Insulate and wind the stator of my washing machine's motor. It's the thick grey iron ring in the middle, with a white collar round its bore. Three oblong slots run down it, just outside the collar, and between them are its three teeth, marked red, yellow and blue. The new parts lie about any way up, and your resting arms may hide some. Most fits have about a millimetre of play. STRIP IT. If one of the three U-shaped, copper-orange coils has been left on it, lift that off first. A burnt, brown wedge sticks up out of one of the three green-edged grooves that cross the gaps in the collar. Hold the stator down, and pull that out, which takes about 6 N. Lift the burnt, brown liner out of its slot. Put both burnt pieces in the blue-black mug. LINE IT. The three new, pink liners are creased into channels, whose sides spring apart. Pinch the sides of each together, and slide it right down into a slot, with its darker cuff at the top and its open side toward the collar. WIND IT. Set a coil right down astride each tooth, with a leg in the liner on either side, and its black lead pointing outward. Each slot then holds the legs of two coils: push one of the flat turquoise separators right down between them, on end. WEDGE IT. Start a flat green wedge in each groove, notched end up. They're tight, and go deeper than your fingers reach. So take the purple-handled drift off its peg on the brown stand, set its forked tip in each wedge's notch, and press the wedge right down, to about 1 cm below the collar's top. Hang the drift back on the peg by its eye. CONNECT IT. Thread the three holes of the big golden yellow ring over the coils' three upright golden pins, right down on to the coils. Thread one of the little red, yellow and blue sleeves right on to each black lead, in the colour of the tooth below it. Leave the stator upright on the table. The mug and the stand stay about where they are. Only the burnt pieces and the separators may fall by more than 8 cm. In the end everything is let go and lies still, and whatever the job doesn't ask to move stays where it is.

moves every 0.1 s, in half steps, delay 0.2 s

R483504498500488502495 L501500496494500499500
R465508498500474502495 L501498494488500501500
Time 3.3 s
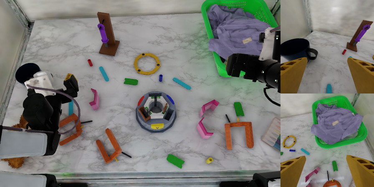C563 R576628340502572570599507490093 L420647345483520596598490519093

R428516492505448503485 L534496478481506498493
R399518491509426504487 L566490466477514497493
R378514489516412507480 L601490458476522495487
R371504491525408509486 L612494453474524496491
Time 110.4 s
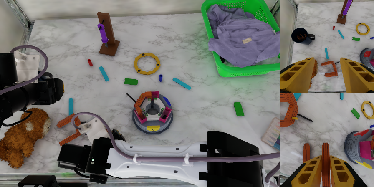C563 R472661294493584554582474551015 L429625324502577564600500498058

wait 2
R504484499500500498490
R510470498499500494490
R512442499499500494490
R514418499499500494490
R514404505490508502490
R519400510481516508490
R532404530457538526490 L513498501502514508500
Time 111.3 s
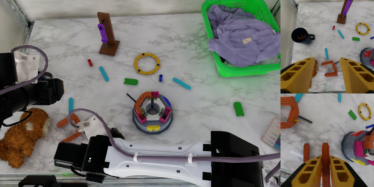C563 R472654294495584554582472551015 L429625324502577564600500498058

R543410543433556540490 L523498503504528518500
R552406558425568550490 L555496508509562537494
R551398560427572556490 L583492512513592555494
R539392554430568561490 L600486516521608563491
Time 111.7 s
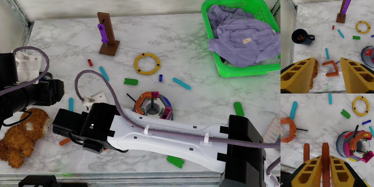C563 R477645306494593536594493533015 L431625323504577563599506487056

R528388549433564567490 L604482523525612564494
R526396549438560568490 L607482528531610563491
R528406551439558565490 L612480531535610562494
R516442558450550567490 L614472533540608558491
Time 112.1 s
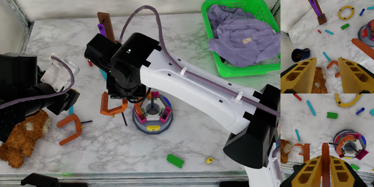C563 R484635322480596517598521498015 L445626322516577562576531443047

R497468566460542573490 L615466535546606557494
R498520554466536565490 L618460538549602552491
R503546547468532559490 L620454538552600547494
R495530532478522548490 L618456540550586538492
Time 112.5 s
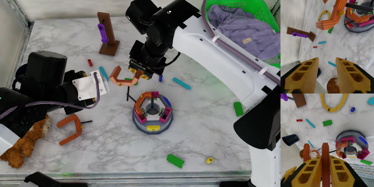C563 R493634336461592505584538461015 L461628322527577557523553418036

R486500526487514542490 L616460541546574528495
R469466516498506537490 L590478541533548517500
R466458502501500531490 L565492542523528509500
R465458492500498525490 L541488536516514500500
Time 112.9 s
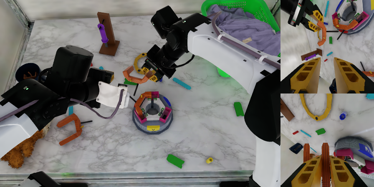C563 R499647343449586501570542443015 L477629325537575554472565429028

R469456489499496521490 L531480528516508496500
R473458488498496519490 L528472522515506494500
R474458487498496519490 L525474519513504493500
R477460489500498516490 L524476517511504493500
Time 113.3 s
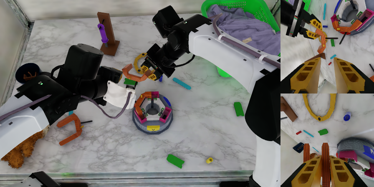C563 R498647343447585501569544442015 L479630328538575555467566433028

R480464492501498514490 L524478515509502494500
R486472493502498510490 L522480513507502494500
R491486496 L515484511505502497500
R495498497 L508488508
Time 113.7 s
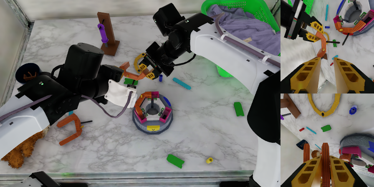C563 R496643342442581501566548442015 L480629328539573556467568435028

R498504499 L503494503
R500506502
R500506502
R500504502
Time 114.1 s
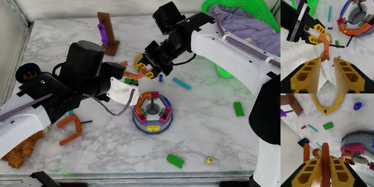C563 R495641342440580501566549443015 L482627330541571557468570437028

R502504501
R502504501
R500504502
R502504501
R502504501
R500504502 L507506511502500500500
R500504502 L513510522
R502504501 L517518529
R502504501 L519520530
R500504502 L516520525
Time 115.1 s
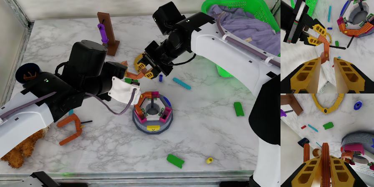C563 R495641342440580501566549443015 L483630332540572557467569436028

R500504502 L513520522501500498500
R502504501 L507514513
R500504502 L504510507
L500506502
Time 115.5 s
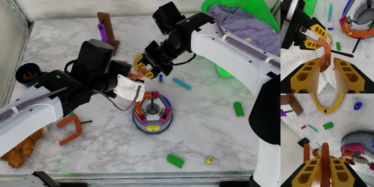C563 R495641342440580501566550443015 L486633335540572557467569436028

L499504502
L498506500
L498506500
L498506499
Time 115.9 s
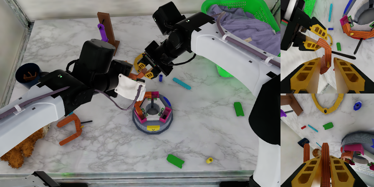C563 R495641342440580501566549443015 L486633335541571557467570437028

L498508499
L499508496
L499508496
L499510494
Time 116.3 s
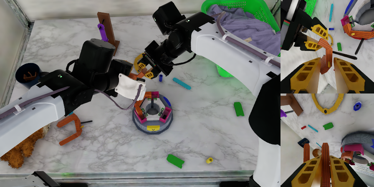C563 R495641342440580501566550443015 L486632336541570558468571437028

R500504500 L499508496
R502504500 L499506496
R502504500
R501504498 L500502498500500500473
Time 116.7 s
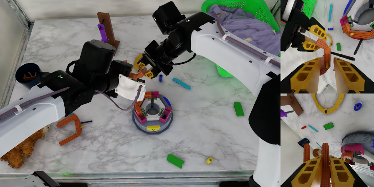C563 R495641342440580501566550443015 L486633335541571557467570437028

L500502498500500500473
L500502498500500500487
L498500500500500500487
L498500499500500500487
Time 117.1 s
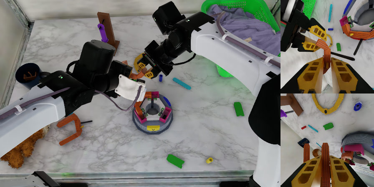C563 R495641342440580501566550443015 L486633335541571557467570437015

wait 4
R500502498500500500514
R500502498500500500512
R500502498500500500510
L500494500
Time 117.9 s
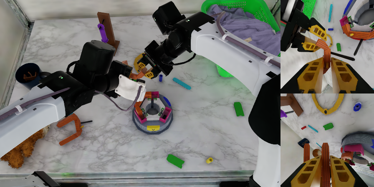C563 R495641342441580501566549443027 L486634335541571557467570436015

L500492502
L500492502
R513490493498498499500 L500492502
R526474488496496499500 L500492502
R533458492498498500500 L500492502
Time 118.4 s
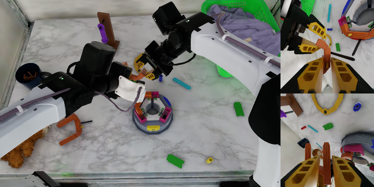C563 R495642342441581501566549443027 L486635335541571557467570436015

R536440498502496501500 L500492502
R533434499516484509500 L500492502
R532432497529472512500 L500492502
R539430472554444518500 L500488490492498500490
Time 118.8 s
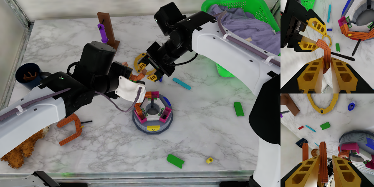C563 R497641341442581499567547443027 L486635335541571556467570436015

R548432452573422524500 L501482479484496500490
R559432443590410526500 L508460453464488496490
R560428447603406529500 L510446428445482492490
R558434450612408529500 L528450409431476487490
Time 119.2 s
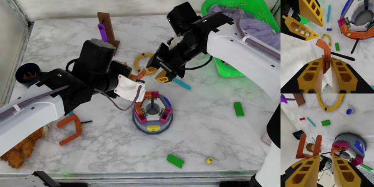C563 R506637334437578499575561476027 L486631333540574554468567433015

R556442450615408527500 L536474399419470488490
R556456450618412524500 L540528388405464496490
R555466452624416522500 L538562380396458504490
R558480450625420518500 L543568385401460509490
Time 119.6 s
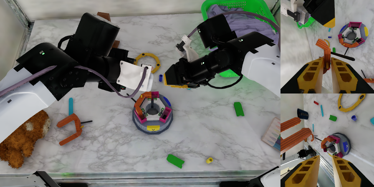C563 R517634325428569505566566536027 L494615323545581538481550415015

R558486448628424513500 L552558396412462512490
R556492450621436509500 L541552419433470513490
R554498450612446507500 L526554436448476514490
R541492464589460504500 L504558456464482513490
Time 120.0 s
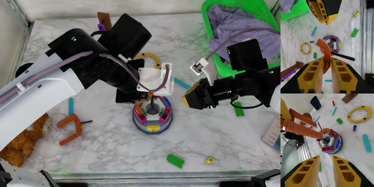C563 R527637316422562512546543578027 L502621311540591513493517402015

R528486477569472505500 L498558472474488512490
R508478492546480506500 L497550480482492510490
R502478500530486505500 L498544482484496510490
R499476502520490506500 L501536485487496507490
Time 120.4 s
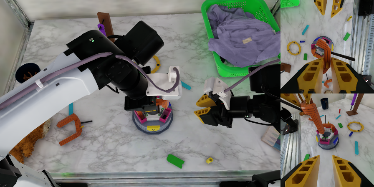C563 R535640309419555521530509595027 L504625306537593503500504400015

R499478502515494505500 L501536485487498507490
R499478502514494505500 L501536485487498507490
R499480502512496506500 L501536485487498507490
R500480502510496506500 L502530489489498507490
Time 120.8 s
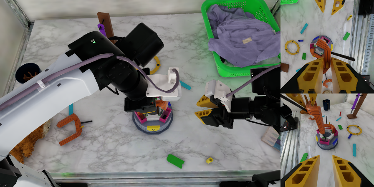C563 R535639310419554521528505596027 L504626306536593503501502400015

R500484500507498504500 L503520493493500504490
R498490500 L501510496
R498494500
hold
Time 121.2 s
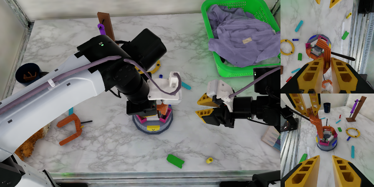C563 R535637310417552522526502596027 L504629305534594499502498400015

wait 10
L500502502
L502506501
L502512501
L503516503504500499490
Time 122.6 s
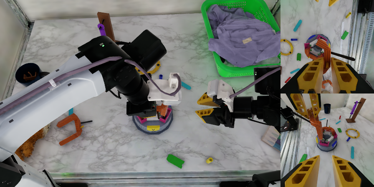C563 R535637310417551522526501597027 L504630304533594498502497400015

L503518503
L503514505
L504504507505500497490
L504496507505498497490
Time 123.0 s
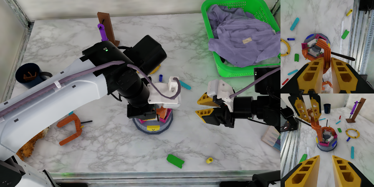C563 R535637310417551522526501597027 L504634304532595497501496400015

L501494506
L499492504
L499492504
L499492502
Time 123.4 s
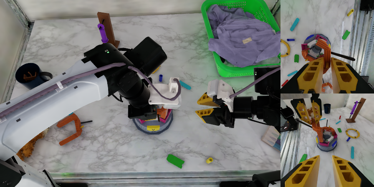C563 R535637310417551522526501597027 L504635304533594497501497400015

L499492502
L499492502
L499492502
L499492502
L499494502
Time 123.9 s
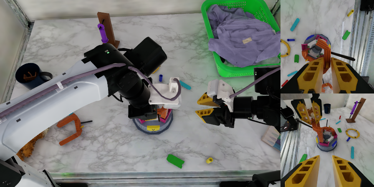C563 R535637310417551522526501597027 L504635304534594498502497400015

L497498503
hold
hold
hold
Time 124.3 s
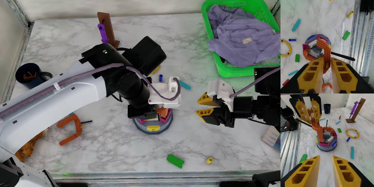C563 R535636310417551522526501597027 L504634304534594499502498400015

hold
hold
L500500502
L499500504
L499500504
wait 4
L503506503
L503514503497500503490
L505522505
L505528505495500505490
L505528505495500505490
L503528503496500507490
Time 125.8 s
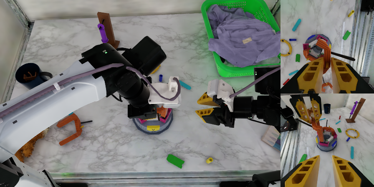C563 R535637310417551522526501596027 L504634305534594499502499400015

L503528503496500507490
L503528503496500507490
L501526504495500505490
L501526504495500505490
L503522503495500505490
L500514502
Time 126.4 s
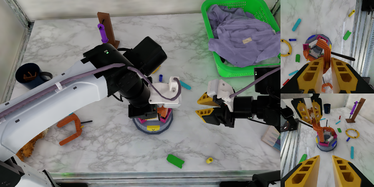C563 R535637310417551522526501596027 L504635305533594499502498400015

L500506500
hold
hold
hold
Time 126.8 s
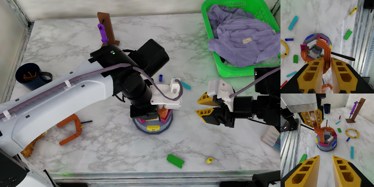C563 R535637310417551522526501596027 L505638305531595497502496400015

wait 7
L505504503505500495490
L508514506510500491490
L508532506510500489490
L510536506512500489490
L510534506512500489490
L505536505510500491490
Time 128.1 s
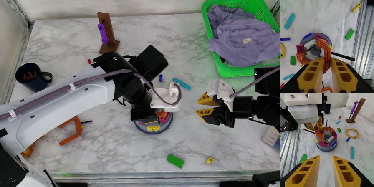C563 R535637310417551522526501596027 L504645305531595497502497400015

L502532501509500494490
L498530499507500494490
L498514499505500497490
L500508500
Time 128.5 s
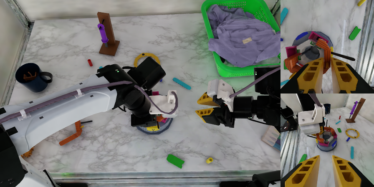C563 R535637310417551522526501596027 L504651304533595499502498400015

L500508500
L500508500
L500506498502500500515
L500506498502500500515
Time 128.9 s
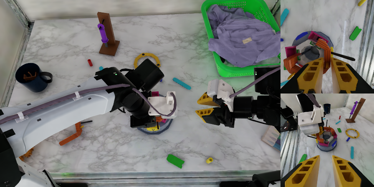C563 R535637310417551522526501596027 L504652304534594500502499400015

L498506499502500500513
hold
L500496502
L500496500
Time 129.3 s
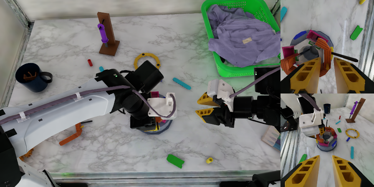C563 R535637310417551522526501596027 L504653304534594500502499400028

L500496500
L498496500
L500496500
L500496498
L500496498
L500496500
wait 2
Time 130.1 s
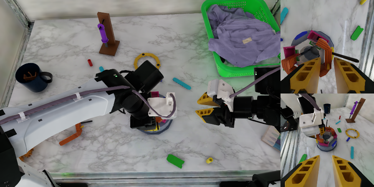C563 R535637310417551522526501596027 L504653305534594501502500400028

hold
R524524486496498484500 L491486496499500502500
R547546473492496467500 L484472491497500505500
R558550476491498463500 L473450488494498508500
R559548482490498465500 L466430485492496510500
R540534485493496477500 L420434484493472532500
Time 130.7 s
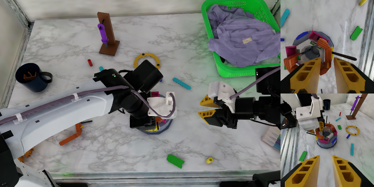C563 R539640309422559522527501596027 L503651304534594501502500400028

R522522487497494486500 L374448478492446555500
R509510486498494492500 L344464473494432569500
R506506490499496496500 L337468470498428572500
R504504493 L343480471504432571500
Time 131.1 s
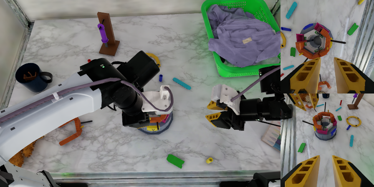C563 R544643308428566520527501596027 L493641303519598505518502402028

R503502495 L348488474510436570500
R503502495 L352510475514442571500
L351534469513448575500
L349554461512456579500
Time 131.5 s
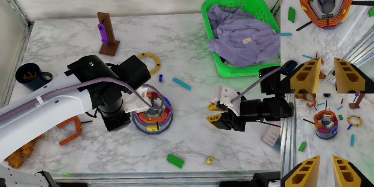C563 R544644308428567519526501597027 L476639301492599510543513411028

L351558461512464579500
L367558465505472575500
L381558472496478573500
L413548489490480562500
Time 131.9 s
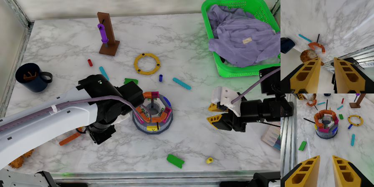C563 R544644307428567519526501597027 L454650295455589509553535423028

L434538501484482553500
L456516506490488535500
L470502503493494524500
L480492501498498517500
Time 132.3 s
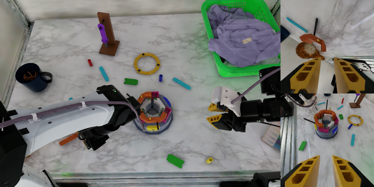C563 R544644307428567519526501597027 L445659294436577499551541425028

L481492498498498517500
L481492498497498515500
L481492498495498515500
L483492498495500515500
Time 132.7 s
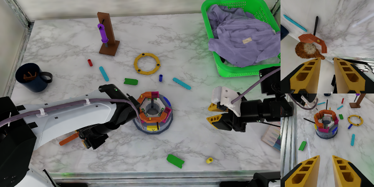C563 R544644307428567519526501597027 L445659294435576500551543425028

L485490495495500514500
L486488495496500509500
L491488496495500505500
L493492496
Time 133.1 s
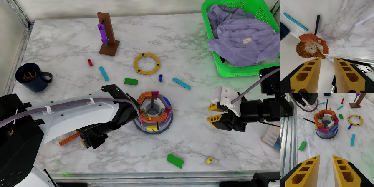C563 R544644307428567519526501597027 L443659294432573499549545425028

L497496497
hold
hold
hold
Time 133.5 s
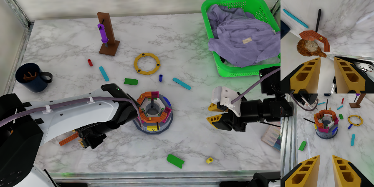C563 R544644307428567519526501597026 L442658294431572498548545425028

hold
L499512506
L499522513501502498500
L495530515
L494538518
L493542514501502498500
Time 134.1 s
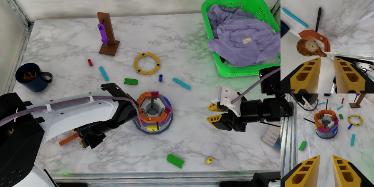C563 R544644307428567519526501597026 L441658294430571497549544425028

L491540512
L496532509
L500526508
L504522507
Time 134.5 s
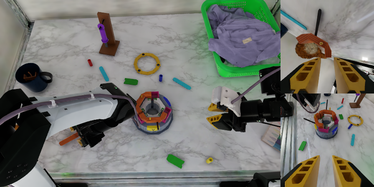C563 R544644307428567519526501597026 L440661295429571496549544425028

L504520507
L501518506
L501518506
L501516504
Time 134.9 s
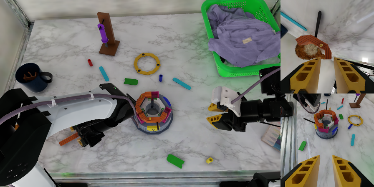C563 R544644307428567519526501597026 L440662296430571496549544425028

L503510505
L503506503
hold
hold
